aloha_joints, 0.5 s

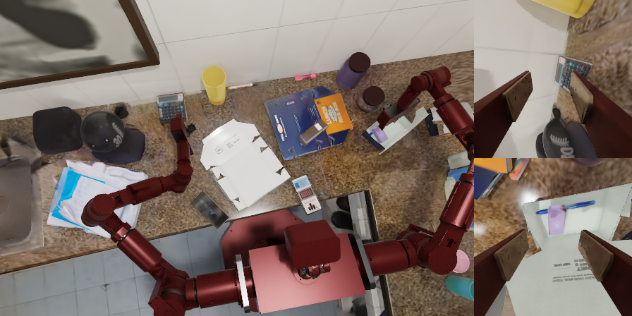R joints 26 56 -29 -49 110 92 -10, 474 -526 137, -15 -7 -99, 35 -94 1, 55. L joints -33 57 48 -113 -21 57 -35, 624 317 161, 85 2 -52, -52 -13 -85, 40. Camera 164 163 1345, 22 -4 -98, -17 -99 0
[-0.569, 0.989, 0.831, -1.967, -0.367, 1.001, -0.617, 0.55, 0.450, 0.977, -0.505, -0.863, 1.927, 1.604, -0.170, 0.75]

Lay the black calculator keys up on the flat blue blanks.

[-0.369, 1.017, 0.713, -1.885, -0.242, 1.171, -0.978, 0.63, 0.438, 0.973, -0.506, -0.853, 1.929, 1.602, -0.175, 0.75]
